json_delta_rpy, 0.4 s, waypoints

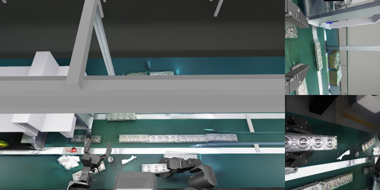R 203 -145 65, -3 59 -81, 100 4 -1, 54. L 371 231 121, 95 -16 -28, -16 -99 0, 108. Camera 54 -39 1281, 48 1 -88, 0 -100 -1

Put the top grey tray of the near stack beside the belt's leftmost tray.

{"right": {"position": {"x": 23.4, "y": 19.9, "z": 47.5}, "rotation": {"roll": 0.1, "pitch": -0.6, "yaw": 0.2}, "grip": 0.12}}
